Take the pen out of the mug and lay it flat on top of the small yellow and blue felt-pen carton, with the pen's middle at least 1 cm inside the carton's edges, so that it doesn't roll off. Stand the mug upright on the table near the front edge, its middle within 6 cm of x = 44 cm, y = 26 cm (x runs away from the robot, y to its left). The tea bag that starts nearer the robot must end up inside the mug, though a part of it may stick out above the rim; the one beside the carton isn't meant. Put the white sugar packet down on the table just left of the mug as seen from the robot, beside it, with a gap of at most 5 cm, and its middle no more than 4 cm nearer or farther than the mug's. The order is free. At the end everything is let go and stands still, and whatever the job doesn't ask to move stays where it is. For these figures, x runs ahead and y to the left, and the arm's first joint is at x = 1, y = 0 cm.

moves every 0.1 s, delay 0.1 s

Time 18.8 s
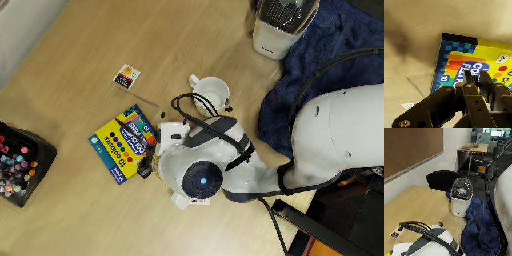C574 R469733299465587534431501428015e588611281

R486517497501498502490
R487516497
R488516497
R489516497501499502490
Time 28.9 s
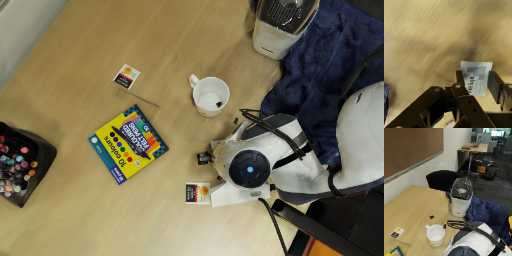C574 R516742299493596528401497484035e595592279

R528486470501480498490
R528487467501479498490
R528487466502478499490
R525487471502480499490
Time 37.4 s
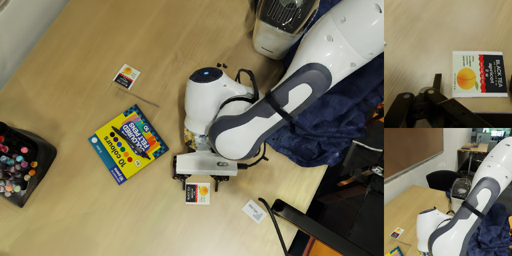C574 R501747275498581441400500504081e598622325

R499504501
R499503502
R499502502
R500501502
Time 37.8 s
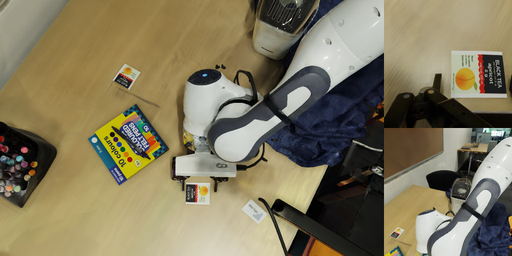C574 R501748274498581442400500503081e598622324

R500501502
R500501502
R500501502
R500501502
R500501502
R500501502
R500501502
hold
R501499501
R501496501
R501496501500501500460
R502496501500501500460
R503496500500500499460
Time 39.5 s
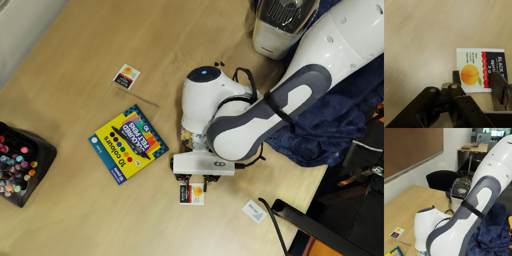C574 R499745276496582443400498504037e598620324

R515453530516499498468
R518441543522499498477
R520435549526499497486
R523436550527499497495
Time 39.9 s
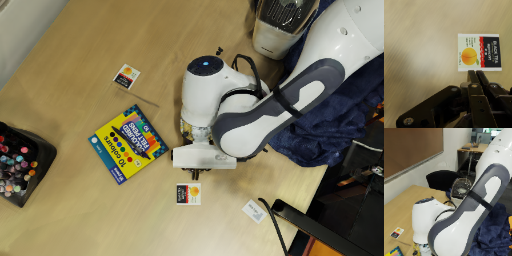C574 R498736285495589454400496502003e600610322

R525439549528500496500
R527448547528500496500
R528455547528500496500
R528465545527500496500
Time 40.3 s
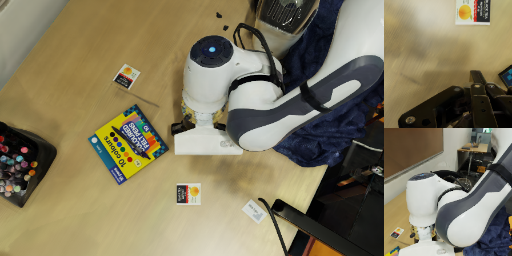C574 R499720302494598481400494500000e604592315

R528473544525500496500
R525482530518501496500
R524488531518501496500
R522491534520501496500
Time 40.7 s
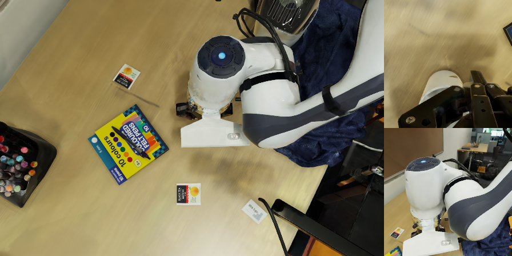C574 R503712317494600507400495497000e606583307

R520494525516501496500
R519495524516501497500
R518496523515501497500
R518497524515501497500
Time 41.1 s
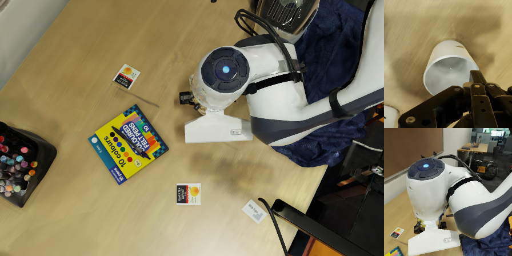C574 R504711326495597523400496496000e606582304

R517498515511501497500
R516498512509501497500
R516498510508502498500
R516498510508502498500
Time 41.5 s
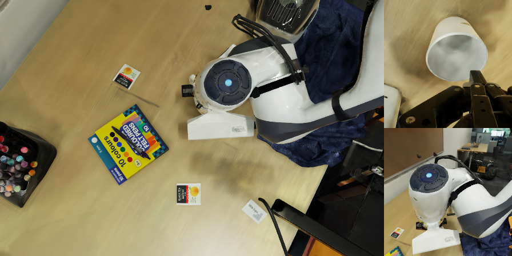C574 R505711333495594534400497495000e605581301

R516499509507502498500
R515499506506501497500
R514499505506501497500
R514499505505501498500
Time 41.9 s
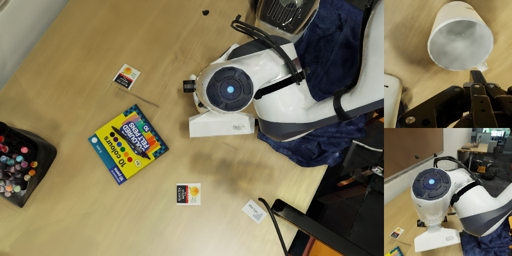C574 R506711337495591541400497495000e605581300

R514500505506502498500
R514501503504502497500
R514501499503502497500
R513501497501502497500
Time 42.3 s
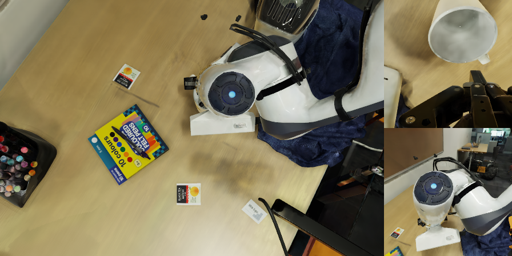C574 R506710340494589545400497494000e604581299

R513501496501502497500
R513502496501502497500
R513502496501502497500
R512501497501501497500
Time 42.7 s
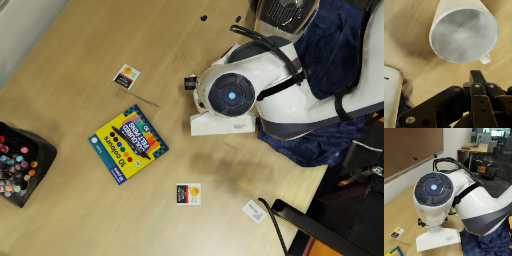C574 R507711340495589546400497495000e604581299

R509499497
R505497498
R503497498
R501498499
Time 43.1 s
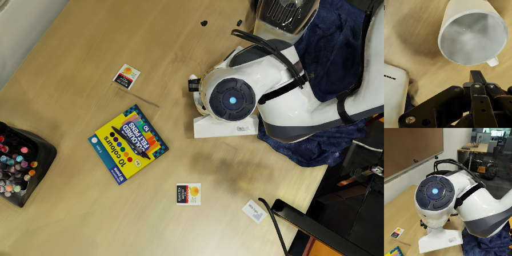C574 R509711339497588547400500495000e605581298

hold
hold
hold
hold
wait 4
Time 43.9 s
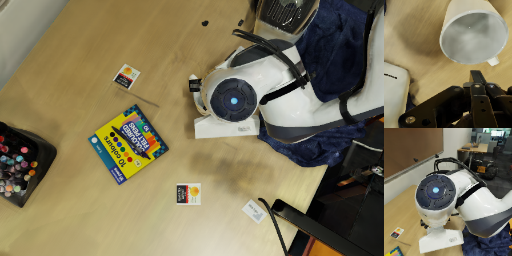C574 R510710339498588547400500495000e605580298

hold
hold
hold
hold
R497503494495500500514
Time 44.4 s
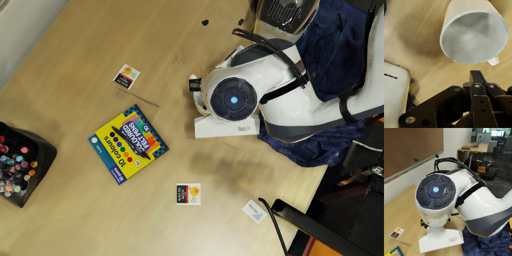C574 R510711339498588547400500495000e605580299

R496504488491501500510
R493508476483501500522
R490510468477500499513
R487511463472499499527
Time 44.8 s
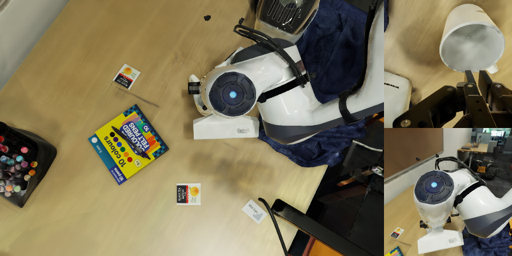C574 R510712334499592539400499498017e606580301

R484512462471499500518
R483514463470499500530
R482516462470499500524
R482518461470499500530
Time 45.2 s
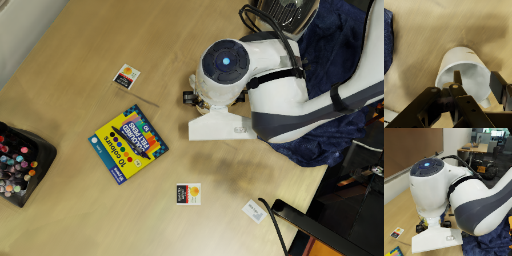C574 R508714323499599512400499499044e607582308

R482518460470500499522
R482520458471500499524
R481522456472500499516
R482521461477499500508
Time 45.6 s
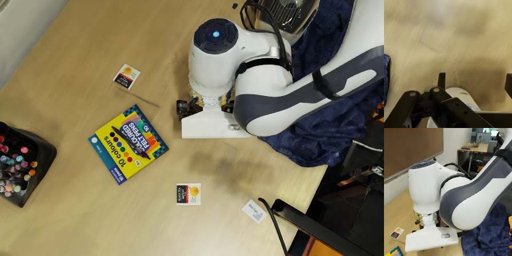C574 R504718309500598481400500500081e606590316

R482525462480499500500
R483527461483500500500
R483529459483500499500
R486525467487500500500
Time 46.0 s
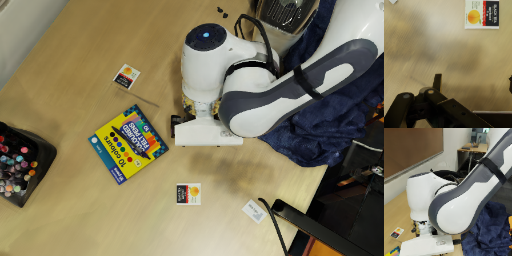C574 R502724299500594467400500500081e603597320

R486526468487500500500
R485527467487500500500
R484528464486500500500
R486526469488500500500
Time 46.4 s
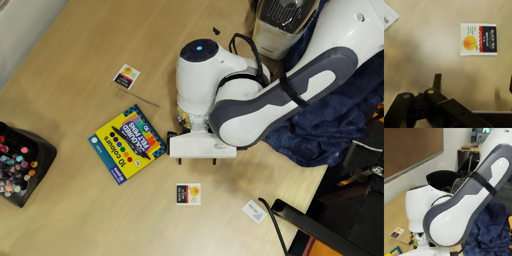C574 R499730288500590456400501501081e600606321

R488527474490499500500
R489526479492499500500
R490524483493499500500
R491522485494500499500
